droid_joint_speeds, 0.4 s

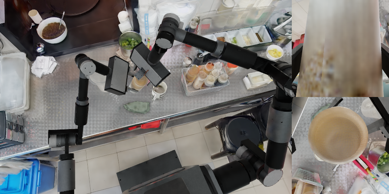R joints 47 85 -22 -63 137 84 -61, 557 -90 416, 18 18 -97, 90 37 24, 82. L joints 0 103 112 52 102 114 -128, 581 -68 303, -24 -63 -74, 90 -44 8, 60. Torso joints 492. Base. Camera 199 28 1157, 33 -13 -93, -35 -94 0

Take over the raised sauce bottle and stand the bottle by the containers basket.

[0.00, 0.00, 0.00, 0.00, 0.00, 0.00, 0.00, 0.00, 0.19, -0.17, -0.17, 0.25, 0.29, -0.21, -0.14, 0.76, 0.000, 0.000, 0.000, -0.003]
